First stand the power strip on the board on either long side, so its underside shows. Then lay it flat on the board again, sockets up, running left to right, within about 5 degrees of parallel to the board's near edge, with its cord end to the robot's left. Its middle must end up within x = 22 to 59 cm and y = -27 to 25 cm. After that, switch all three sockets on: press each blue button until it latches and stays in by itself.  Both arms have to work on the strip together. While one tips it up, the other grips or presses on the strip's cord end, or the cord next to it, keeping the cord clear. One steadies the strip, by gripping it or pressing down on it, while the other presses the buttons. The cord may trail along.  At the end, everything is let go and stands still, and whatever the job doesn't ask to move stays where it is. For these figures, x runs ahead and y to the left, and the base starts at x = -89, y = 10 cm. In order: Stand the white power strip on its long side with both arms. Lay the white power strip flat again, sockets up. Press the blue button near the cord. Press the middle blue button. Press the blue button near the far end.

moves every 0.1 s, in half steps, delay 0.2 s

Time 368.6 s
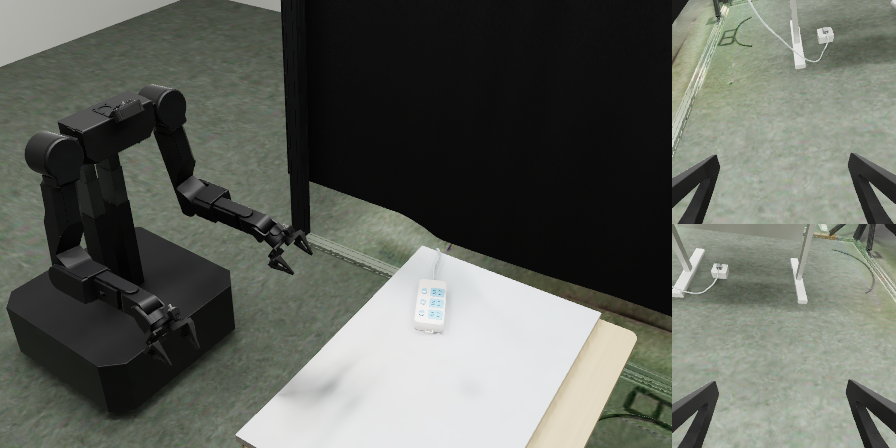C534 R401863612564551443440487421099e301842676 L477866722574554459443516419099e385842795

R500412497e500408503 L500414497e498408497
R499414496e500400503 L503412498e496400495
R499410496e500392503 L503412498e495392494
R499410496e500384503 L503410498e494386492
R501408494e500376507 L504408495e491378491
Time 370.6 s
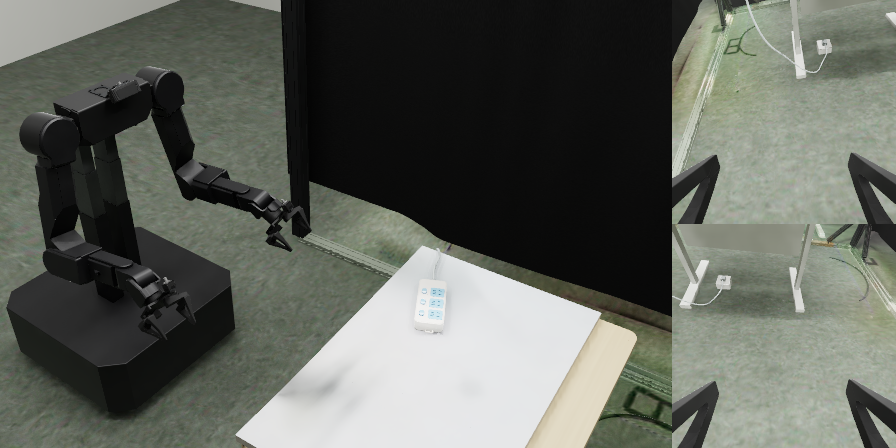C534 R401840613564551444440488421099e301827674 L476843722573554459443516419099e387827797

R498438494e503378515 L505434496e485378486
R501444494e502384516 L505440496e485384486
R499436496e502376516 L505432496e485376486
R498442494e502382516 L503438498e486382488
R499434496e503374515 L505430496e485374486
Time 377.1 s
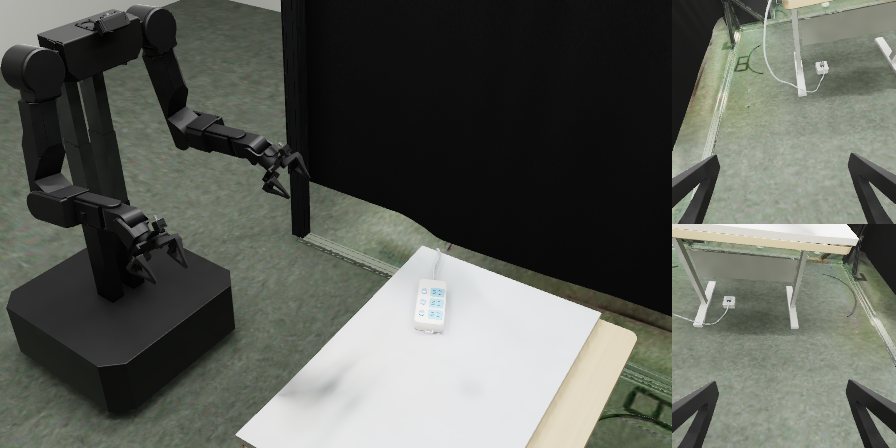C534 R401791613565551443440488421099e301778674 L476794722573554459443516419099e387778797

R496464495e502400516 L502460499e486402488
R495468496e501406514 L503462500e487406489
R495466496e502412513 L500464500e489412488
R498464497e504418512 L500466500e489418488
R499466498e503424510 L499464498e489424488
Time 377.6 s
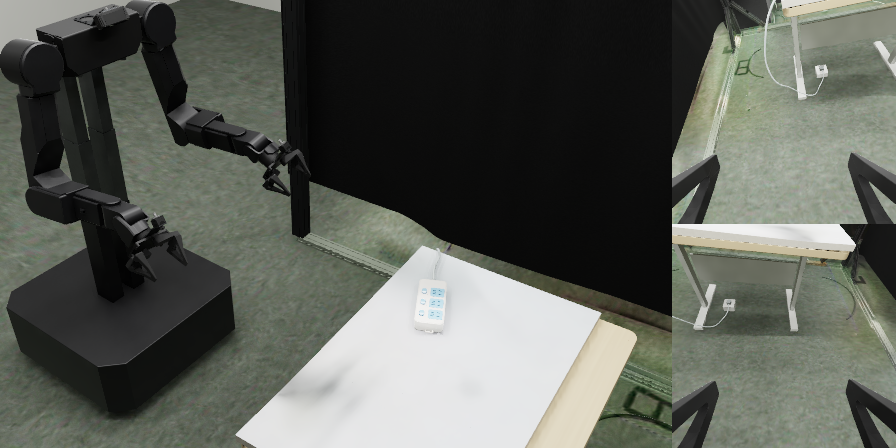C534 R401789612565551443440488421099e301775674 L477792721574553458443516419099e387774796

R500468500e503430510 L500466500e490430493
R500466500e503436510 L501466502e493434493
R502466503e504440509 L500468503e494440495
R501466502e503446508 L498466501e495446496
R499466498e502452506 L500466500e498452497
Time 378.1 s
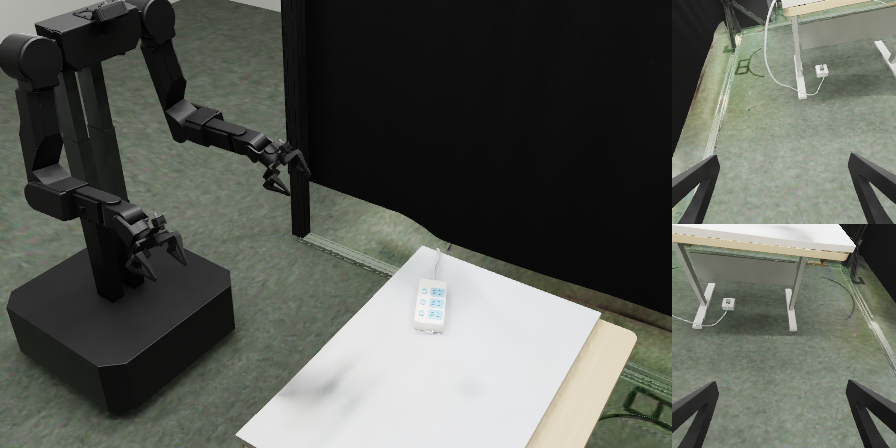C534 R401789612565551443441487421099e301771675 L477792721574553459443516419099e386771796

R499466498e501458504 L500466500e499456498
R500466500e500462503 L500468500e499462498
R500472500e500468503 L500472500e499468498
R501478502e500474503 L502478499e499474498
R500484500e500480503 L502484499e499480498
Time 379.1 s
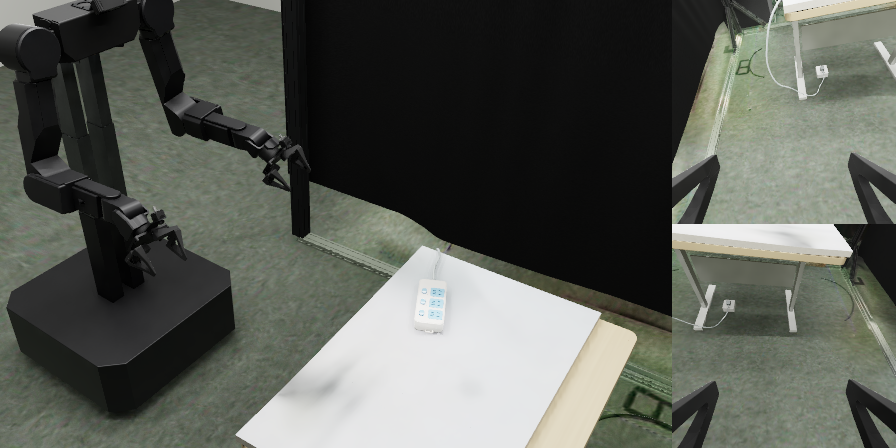C534 R401785612565551443440487421099e301765675 L477788721574554459443516419099e386765795

hold
B505500500
B510499500
B515499501
B519499501
B520499501
B520499501
B520499501
B520498501
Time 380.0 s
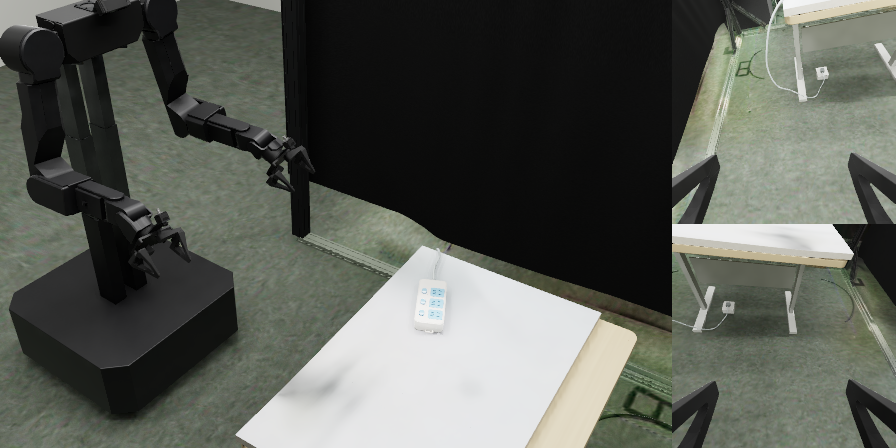C534 R404785609565551443440487421099e304765673 L480788719574553459443516419099e389765793

B520498501
B521498501
B521498501
B521498501
B520498501
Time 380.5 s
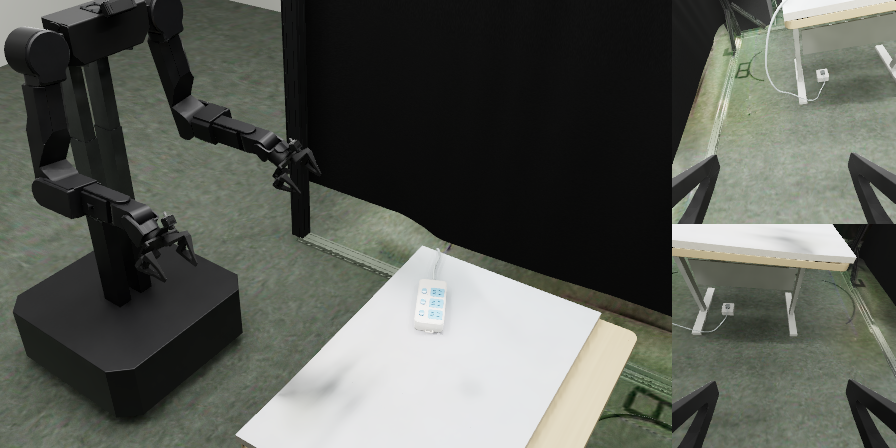C534 R409785606565551443440487421099e309765670 L485788715574553459443516419099e394765789

B520498501
B520498501
B520498501
B520498501
B521498502
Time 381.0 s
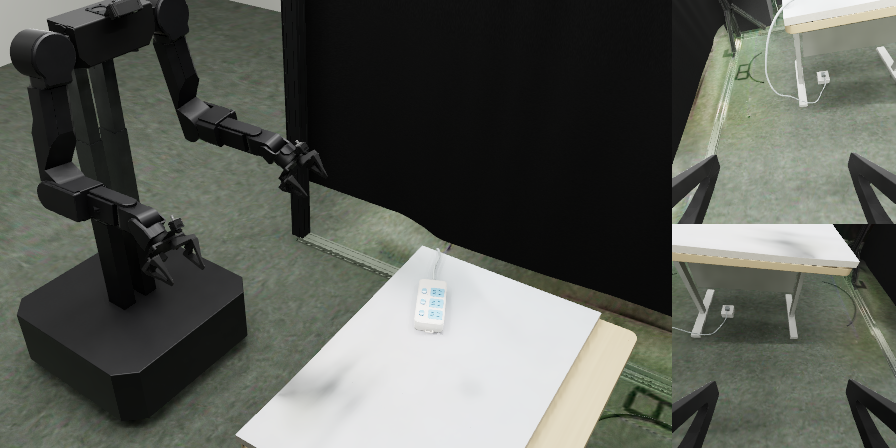C534 R414785603565551443440487421099e314765666 L490788712574553459443516419099e398765786

B521498502
B521498502
B520498501
B520498501
B520498501
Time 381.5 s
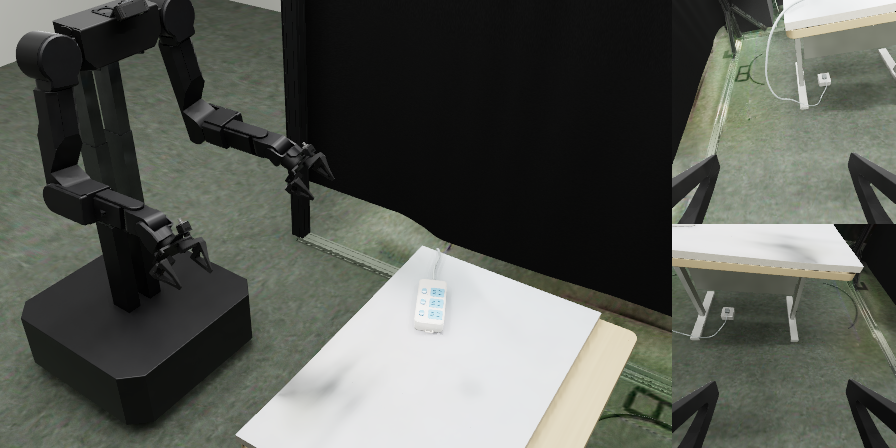C534 R420785599565551443441487420099e319765662 L495788709574553459444516419099e403765782

B520498501
B520498501
B520498502
B520498502
B521498501
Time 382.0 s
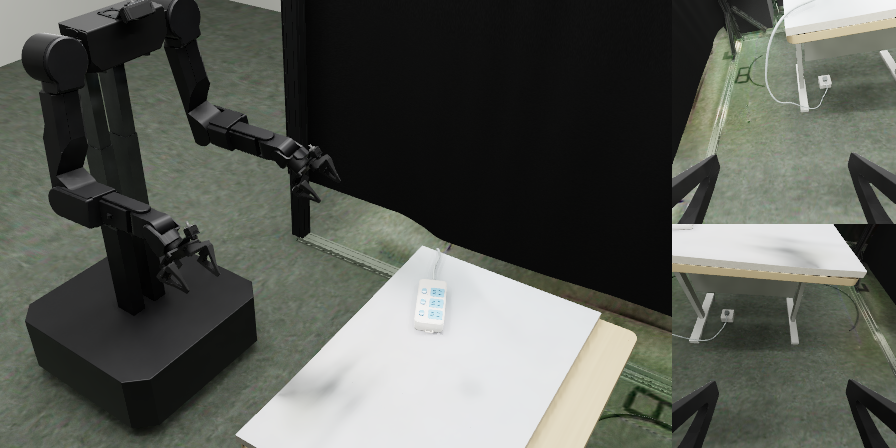C534 R425785596565551444441487420099e324765658 L500788706574553459444516419099e408765779

B521498501
B521498501
B521498502
B520498502
B520498502
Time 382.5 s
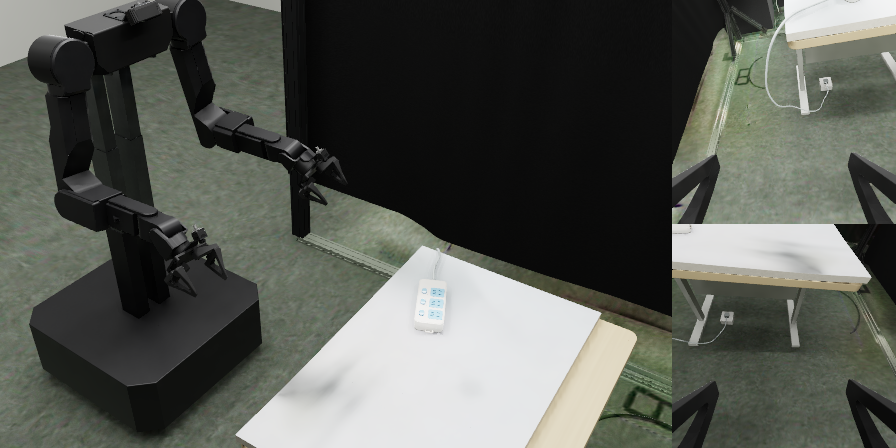C534 R430785592565551444441487420099e329765655 L505788702574553459444516419099e412765775

B520498501
B520498501
B520498501
B520498501
B520498501
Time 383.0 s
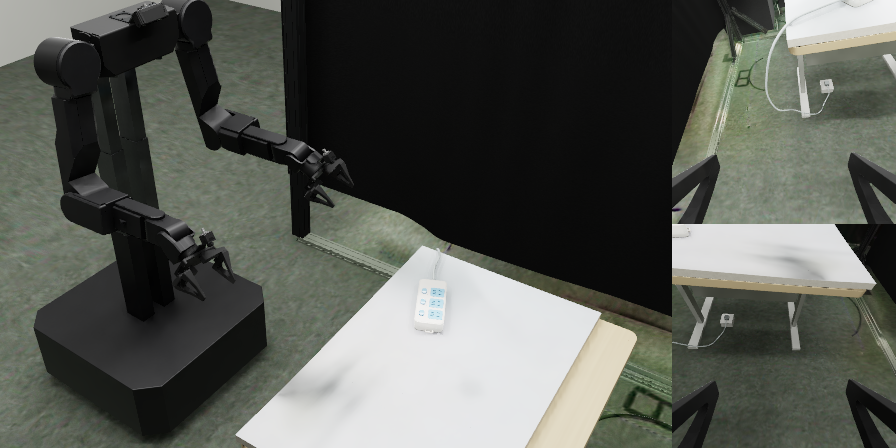C534 R435785589565551444441487420099e334765651 L510788699574553460444516418099e417765772

B520498502
B521498502
B521498501
B521498501
B520498501
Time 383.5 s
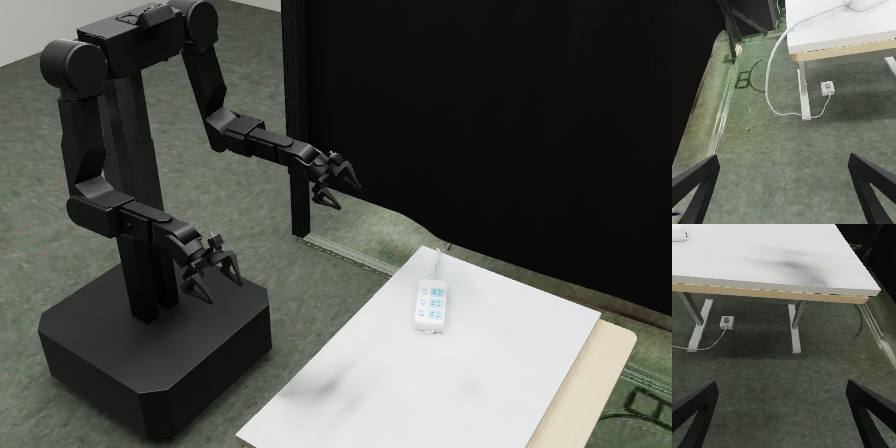C534 R440785586566551444442487420099e339765647 L515788696575553460445516418099e422765769

B520498501
B520498501
B520498502
B520498502
B520499502
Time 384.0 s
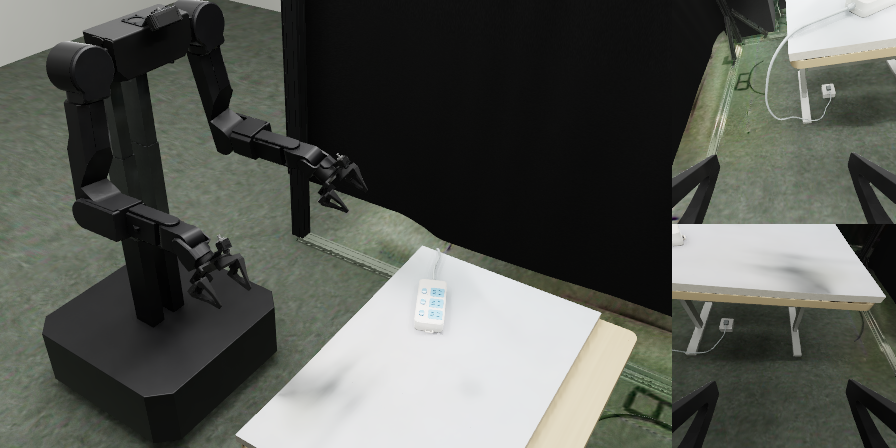C534 R445785582566551444442487420099e344765644 L519788693575553460445516418099e427765765

B520499501
B520498501
B521498501
B521498501
B521498501
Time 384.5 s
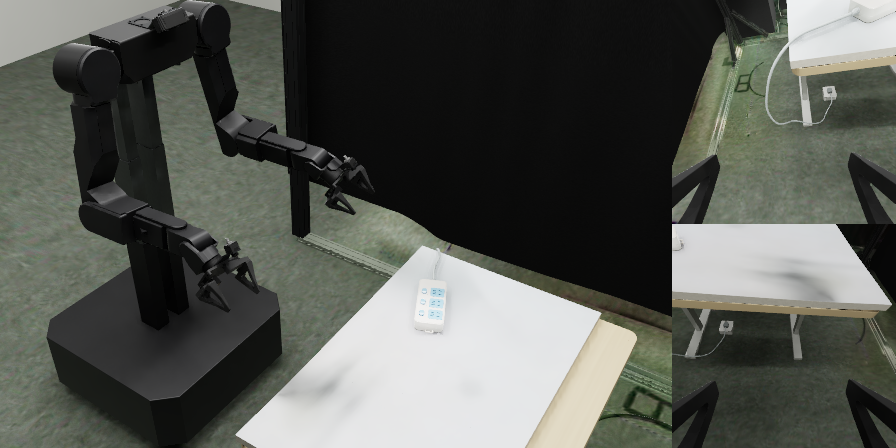C534 R451785579566551444442487420099e349765640 L524788690575553460445516418099e431765762

B521498502
B520498502
B520498502
B520498501
B520498501
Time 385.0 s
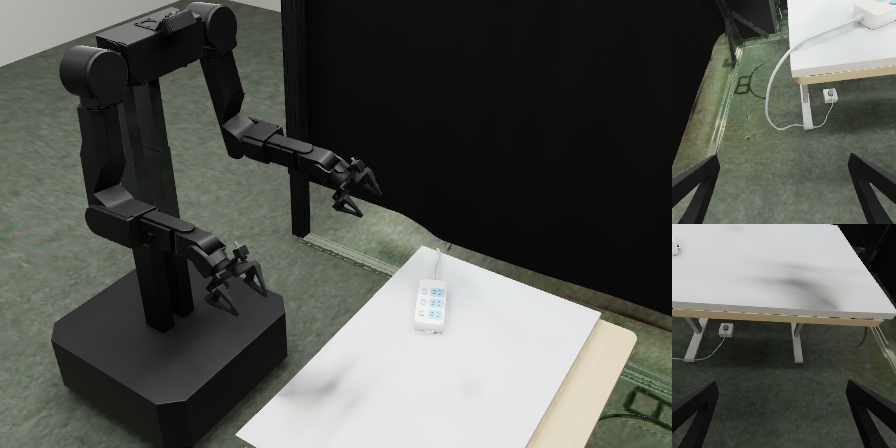C534 R456785576566551445442487419099e355765637 L529788687575553461445516418099e436765758

B520498501
B520498501
B520498501
B520498502
B521498502
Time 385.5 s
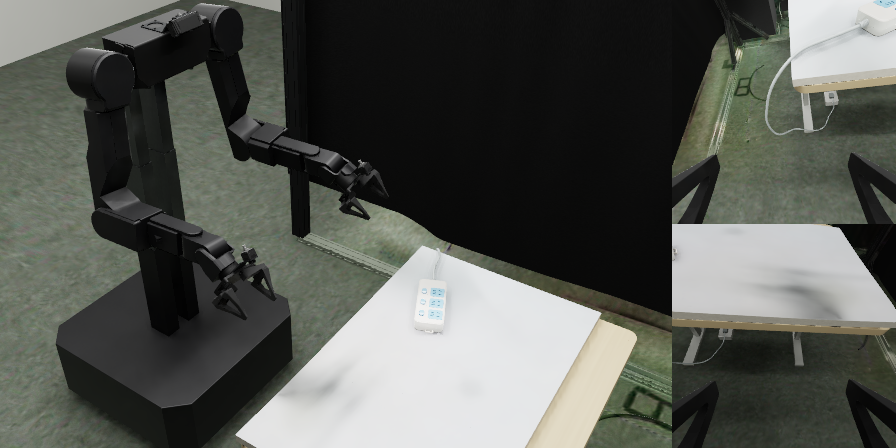C534 R461785572566551445443487419099e360765633 L534788684575553461446516418099e441765755

B521498502
B521498501
B520498501
B520498501
B520498501
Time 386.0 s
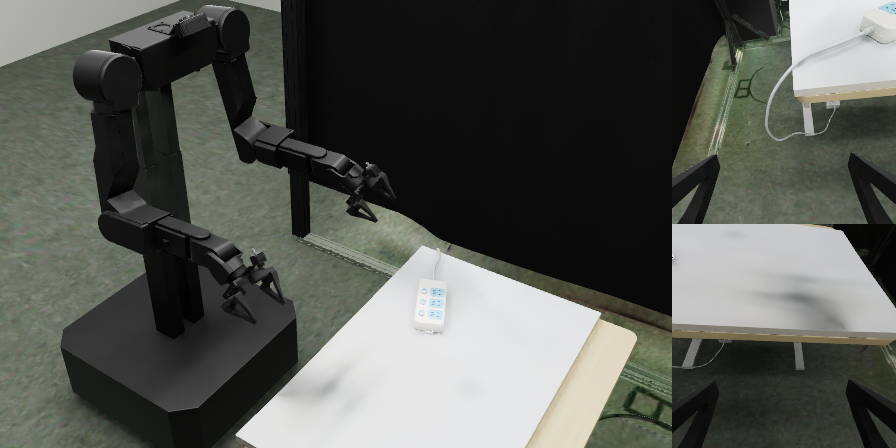C534 R467785569566551445443487419099e365765629 L539788681575553461446516417099e446765752

B520499502
B520499502
B520499501
B520498501
B521499501
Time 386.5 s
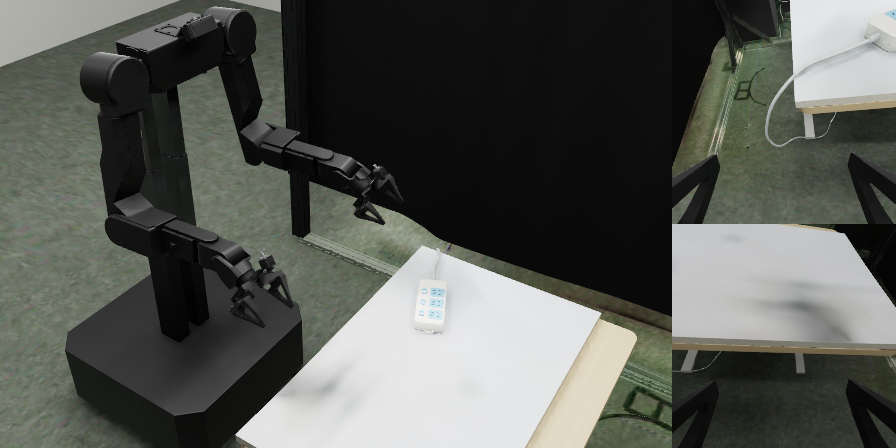C534 R472785566567551445443487419099e370765626 L544788678575553461446516417099e450765748

B521499501
B521499501
B521499502
B520499502
B520499501
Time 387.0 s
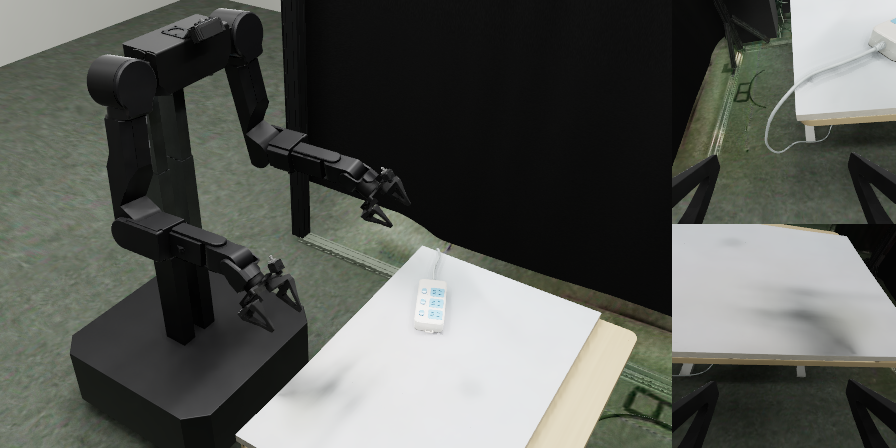C534 R477785562567551445443487419099e375765622 L549788674575553461446516417099e455765745

B520499501
B520499501
B520499502
B520499502
B520499501
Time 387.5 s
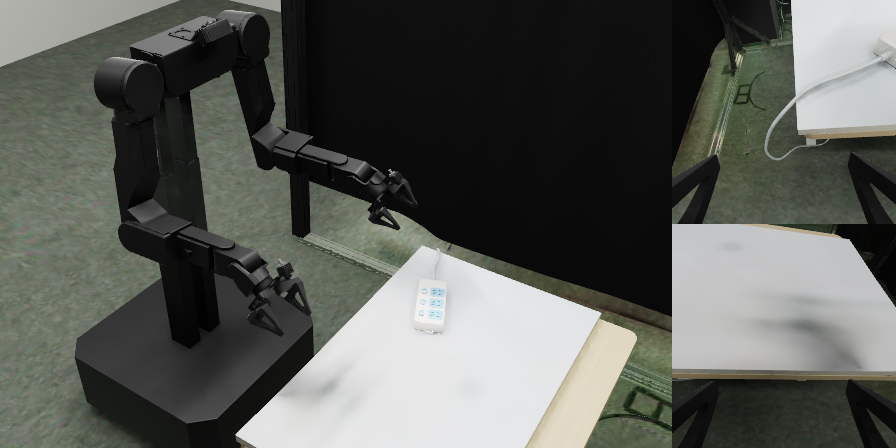C534 R483785559567551446443487419099e380765619 L554788671575553462447516417099e460765742

B520499501
B521499501
B521499501
B521499501
B520499501
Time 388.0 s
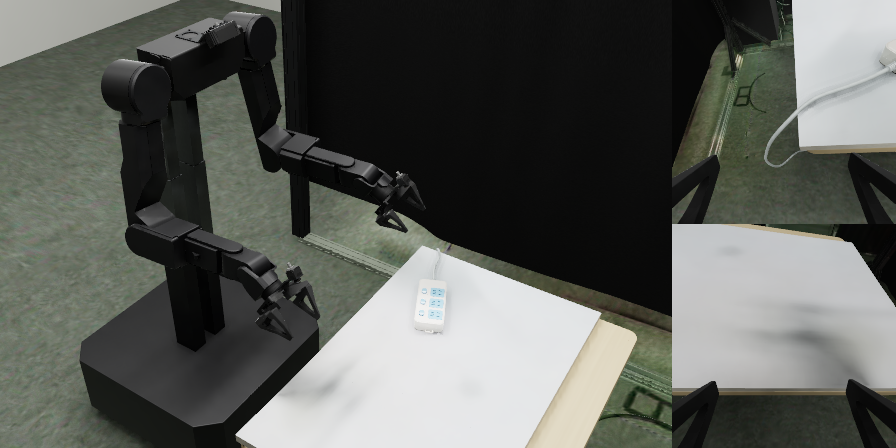C534 R488785556567551446444487418099e385765615 L559788668576553462447516417099e465765738

B520499502
B520499502
B520499502
B520499501
B520499501
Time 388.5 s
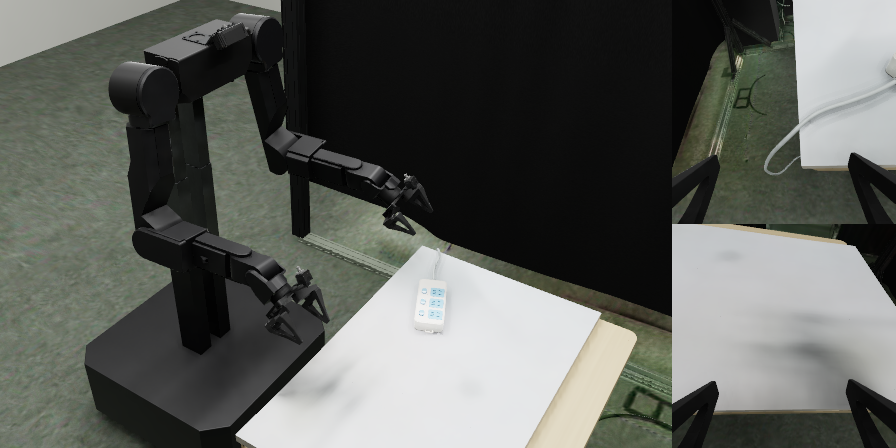C534 R493785553567551446444487418099e391765612 L564788665576553462447516417099e469765735

B521500501
B521500501
B521500502
B521500502
B520500502
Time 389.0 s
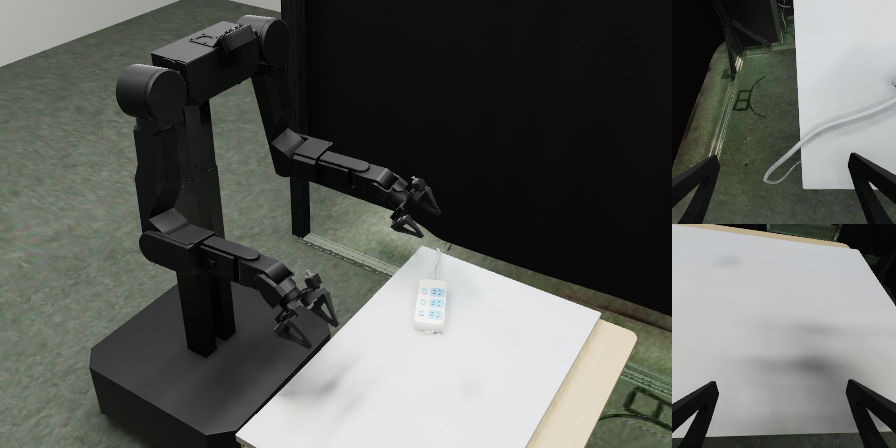C534 R498785550567551446444487418099e396765608 L569788662576553462447516417099e474765732

B520500501
B520500501
B520500501
B520500501
B520500501
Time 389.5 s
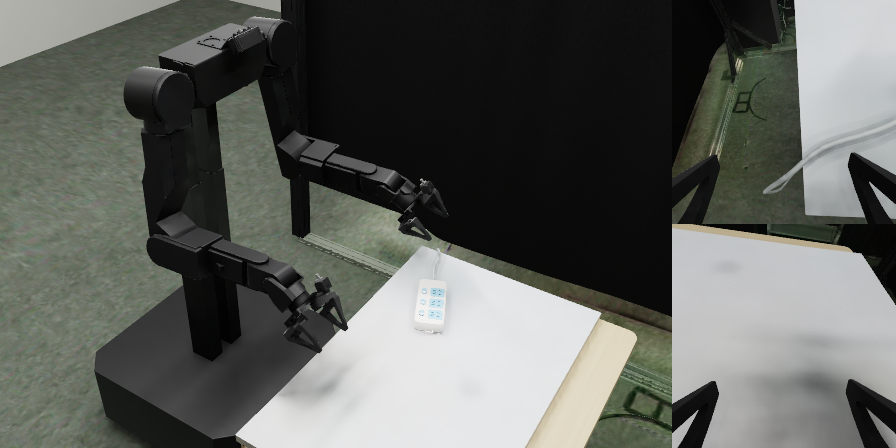C534 R504785546567551446444487418099e401765605 L574788659576553463448516416099e479765728

B520500501
B521500501
B521501502
B521501502
B521501502
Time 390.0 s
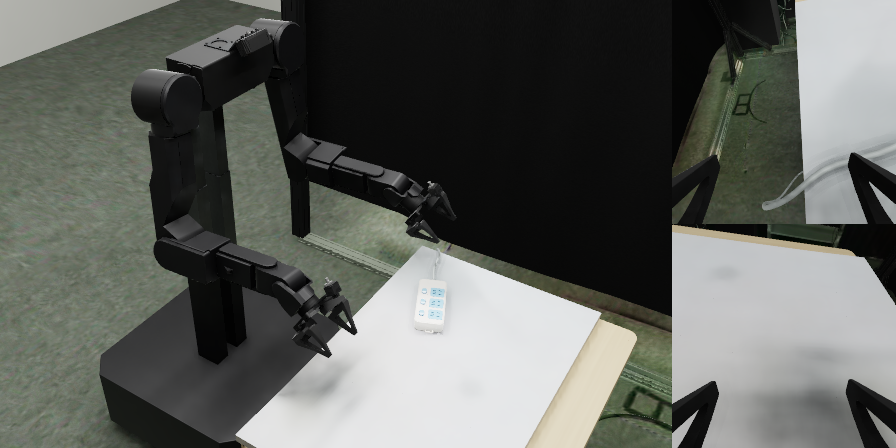C534 R509785543568551447445487418099e406765601 L579788656576553463448516416099e484765725

B520501501
B520500501
B520500501
B520500501
B521500501
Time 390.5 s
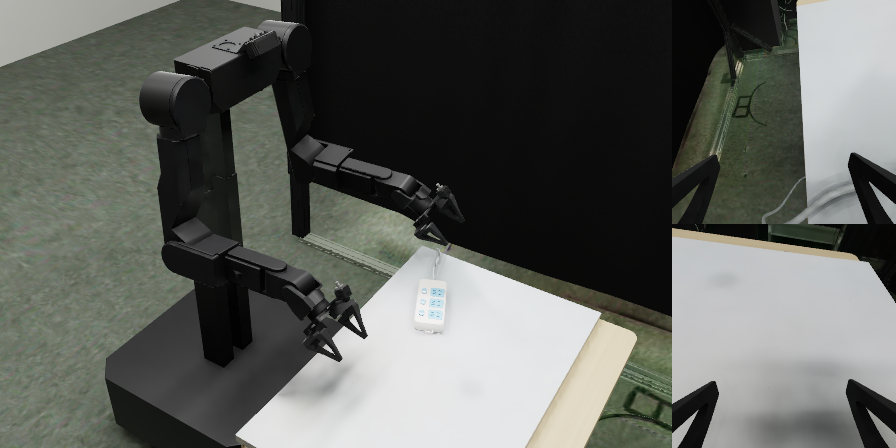C534 R514785540568551447445487418099e411765598 L584788653576553463448516416099e489765722

B521500502
B521501502
B521501501
B520501501
B520501501
